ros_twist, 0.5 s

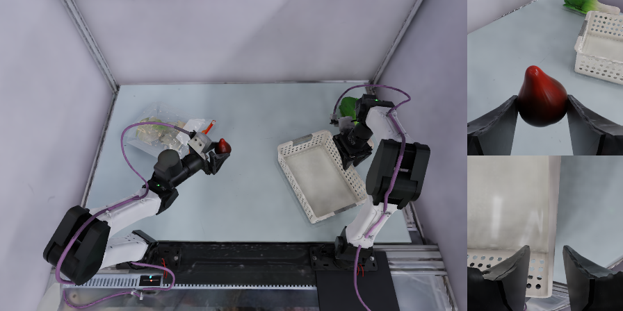R 298 -361 86, 0 9 -100, 35 -93 -8, 36. L 297 73 191, 67 -74 -5, -74 -68 0, 49. Camera -171 9 958, 50 3 -86, 1 -100 -3

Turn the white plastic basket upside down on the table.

right_twist: {linear: {x: -0.001, y: 0.000, z: -0.001}, angular: {x: -0.01, y: -0.01, z: 0.00}}
right_gripper: {position: 0.017}
left_twist: {linear: {x: -0.003, y: 0.000, z: -0.004}, angular: {x: 0.00, y: 0.01, z: -0.01}}
left_gripper: {position: 0.043}
